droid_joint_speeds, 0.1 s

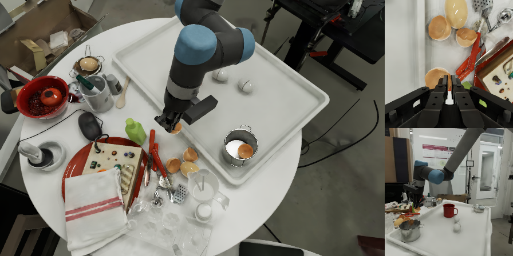R joints -189 -45 97 -159 -91 -102, 721 15 99, 28 -6 -96, 96 6 28, 5. Camera 894 308 739, -30 -35 -89, -75 67 -1

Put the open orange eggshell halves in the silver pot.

[0.21, -0.27, 0.10, 0.43, -0.03, -0.66, 1.00]
